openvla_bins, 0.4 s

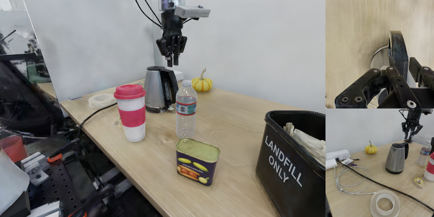R 39 -172 606, 5 89 46, -73 35 -59, 29. Camera 336, -3 -89 -45

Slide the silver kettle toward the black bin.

120 124 134 128 127 128 165
